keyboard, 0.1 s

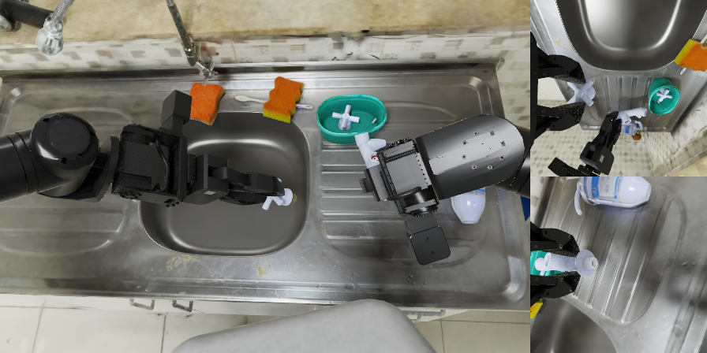R 139 763 301, 1 94 35, -95 11 -28, 24. L -58 685 250, 71 70 6, 70 -71 -1, 31. Camera 852, -10 92 38, 99 10 0

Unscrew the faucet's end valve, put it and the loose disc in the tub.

R> d5 f6 s13 i1 q4 l2 x24 L> x31
